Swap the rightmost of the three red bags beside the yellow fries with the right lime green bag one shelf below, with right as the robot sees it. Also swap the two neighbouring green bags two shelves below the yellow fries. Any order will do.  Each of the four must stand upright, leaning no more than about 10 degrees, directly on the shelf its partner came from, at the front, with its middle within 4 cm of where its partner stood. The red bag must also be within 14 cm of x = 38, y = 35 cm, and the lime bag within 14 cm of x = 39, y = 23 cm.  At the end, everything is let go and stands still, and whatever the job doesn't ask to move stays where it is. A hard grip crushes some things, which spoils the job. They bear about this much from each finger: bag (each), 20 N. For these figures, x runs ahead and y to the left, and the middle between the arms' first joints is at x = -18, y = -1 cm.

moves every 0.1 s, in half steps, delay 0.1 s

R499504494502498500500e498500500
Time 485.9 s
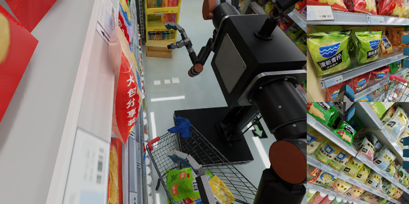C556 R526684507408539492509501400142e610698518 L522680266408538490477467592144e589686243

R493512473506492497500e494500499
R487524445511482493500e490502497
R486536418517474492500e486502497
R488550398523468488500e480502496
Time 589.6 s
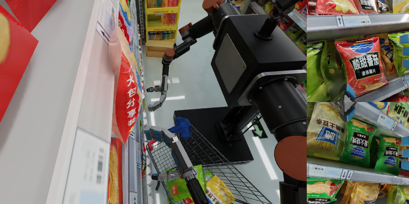C556 R490741430400509500503534594139e569697527 L499681295402508480478465591140e598650216

L512490499505516507500
L510486501502510502500e504512502
L506490501e504514502
L502494498
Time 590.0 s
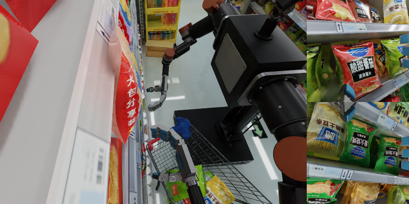C556 R490741430400509500503534594139e569697527 L501679295401505489488463592140e598652216

hold
hold
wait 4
L495504510e493506505
L484518537502496496500e478518516
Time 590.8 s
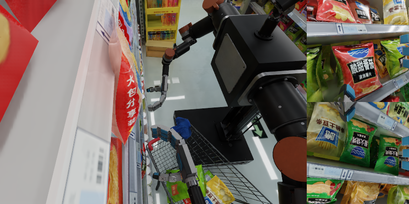C556 R490741430400509500503534594139e569697527 L501679296401506489488463592140e596654218

L473530576503494492500e457532532
L469532614503494492500e435538546
L474522642500496496500e422532559
L489512658e413522568
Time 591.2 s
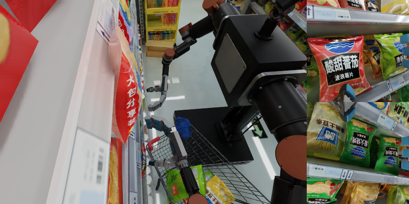C556 R490741430400509500503534594139e569697527 L495686317402511484480463591141e585659226

L501498659496504504500e413510572
L512490642493504507500e421498567
L516482610495504510500e438492554
L514488566495504506500e464492535
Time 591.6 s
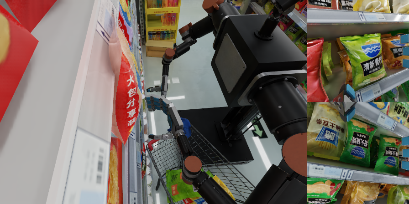C556 R490741430400509500503534594139e569697527 L496685346401507485484466592141e571660238

L504494524e487496513
L500498504
hold
hold
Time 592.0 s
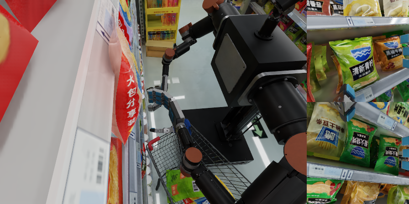C556 R490741430400509500503534594139e569697527 L497684349401506486485466593141e567659241

hold
L496498500500498500500
L492500499500494498500
L486500499500490496500
L482498498500486496500
L478498498500482496500
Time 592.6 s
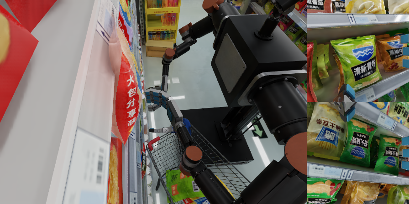C556 R490741430400509500503534594139e569697527 L494684349403508478476467591141e565657243

L478498498500482496500
L478498498498482496500
L476498498498482496500
L476496500498484496500
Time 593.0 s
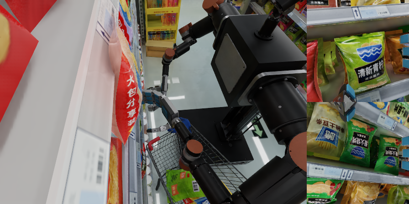C556 R490741430400509500503534594139e569697527 L488684348408512464462468587141e560652246

L478498500498484496500
L478498498500486498500
L478498496500490498500
L488500497
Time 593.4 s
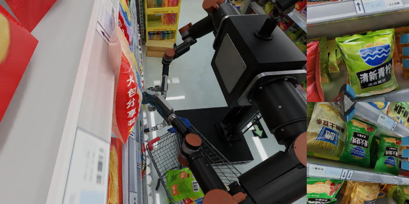C556 R490741430400509500503534594139e569697527 L484684347412514454452469582141e555647250

L490500495
L487502493500496500500
L488502495
L490502497
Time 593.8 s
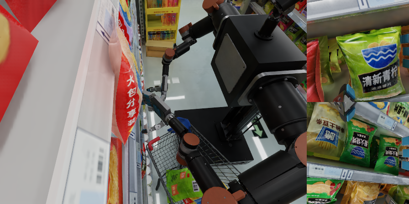C556 R490741430400509500503534594139e569697527 L481684346413514453451469581141e554646251

L487500493
L487500493
L492502495
L494502495500498500500
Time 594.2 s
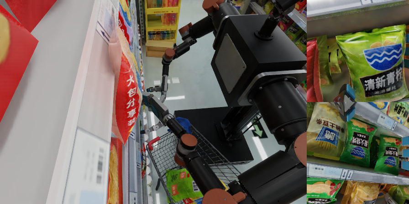C556 R490741430400509500503534594139e569697527 L479684345413514453451469581141e555647251

L492500495
L492500497
L492500497
L494502497
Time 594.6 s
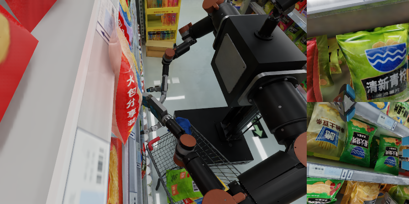C556 R490741430400509500503534594139e569697527 L478684344413514452450469581141e555648251

L494502497500498500492
L494500497500498500492
L496500498
L498500498500500500485
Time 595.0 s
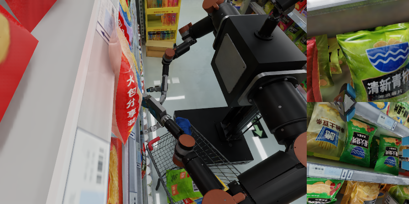C556 R490741430400509500503534594139e569697527 L476684344414514451449469581132e555648251

L500500500500500500492
L500500502500500500490
L500500502500500500487
L500500502500500500489
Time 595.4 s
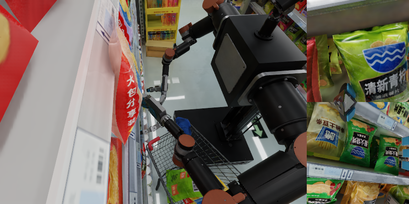C556 R490741430400509500503534594139e569697527 L476684344414514451449469581119e555648251

L500500502500500500491
L500498502500500500492
L500498500500500500492
L500494500
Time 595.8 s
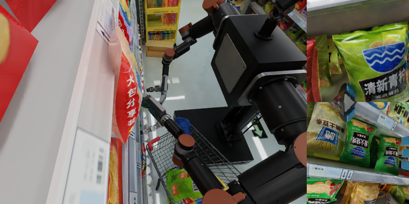C556 R490741430400509500503534594139e569697527 L476684344414514451449469581118e554647252

L500488500
L500488502
L500490502
L500494500
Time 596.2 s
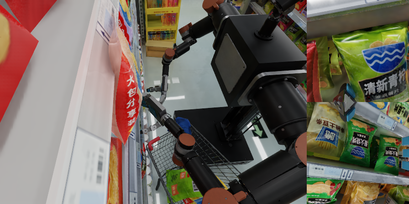C556 R490741430400509500503534594139e569697527 L476682344414514451449469581118e554646251

hold
hold
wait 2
L504500500498500502490
L508502501496502502490
